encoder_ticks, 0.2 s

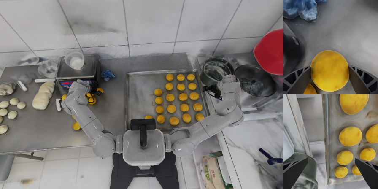R joints -123 37 76 -68 -68 -38 -39, 451 -544 134, 34 14 -93, -1 99 15, 89. L joints 151 54 -88 -67 -112 2 -40, 534 391 35, 37 -29 -88, -61 -79 1, 68. Camera -164 -6 1200, 49 1 -87, -3 -100 -2
650,2470,2913,1278,1270,1620,1604,89,3760,2665,1049,1284,770,2075,1594,68

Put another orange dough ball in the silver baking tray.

650,2470,2913,1278,1270,1620,1604,89,3683,2676,1065,1244,773,2108,1586,65
